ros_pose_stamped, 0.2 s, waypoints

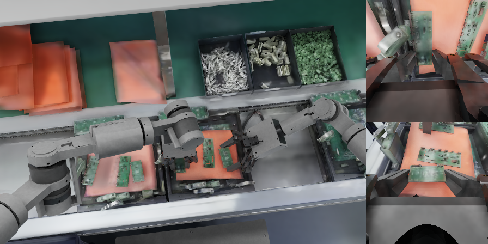R 367 -129 127, -7 69 -72, 100 9 -2, 66. L 358 23 144, -7 0 -100, -3 -100 0, 32. Camera 18 53 1238, 40 -5 -91, -12 -99 0
right_pose: {position: {x: 0.3674, y: -0.1292, z: 0.1271}, orientation: {x: -0.629, y: -0.682, z: -0.246, w: 0.281}}
right_gripper: {position: 0.0659}
left_pose: {position: {x: 0.3579, y: 0.0229, z: 0.1436}, orientation: {x: 0.999, y: -0.017, z: -0.034, w: 0.002}}
left_gripper: {position: 0.0324}

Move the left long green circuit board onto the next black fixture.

right_pose: {position: {x: 0.3672, y: -0.1286, z: 0.1363}, orientation: {x: -0.629, y: -0.682, z: -0.245, w: 0.282}}
right_gripper: {position: 0.0552}
left_pose: {position: {x: 0.3584, y: 0.0270, z: 0.1473}, orientation: {x: 0.999, y: -0.015, z: -0.034, w: 0.002}}
left_gripper: {position: 0.0239}
